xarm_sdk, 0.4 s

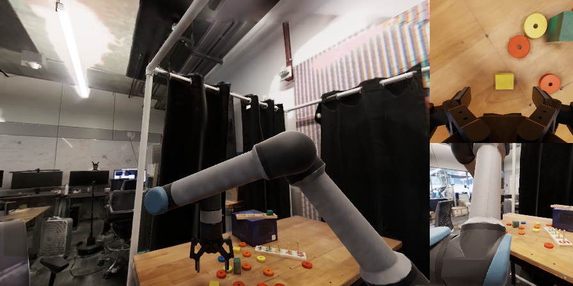R 451 258 55, 0 0 -100, -44 -90 0, 85. Camera -135 505 392, 90 -41 14, -41 -91 -2
arm.set_servo_cartesian([451.4, 258.1, 54.8, 179.7, 0.1, -26.3])
arm.set_gripper_position(849)

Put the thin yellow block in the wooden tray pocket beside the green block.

arm.set_servo_cartesian([453.7, 255.6, 49.9, 179.6, 0.2, -26.3])
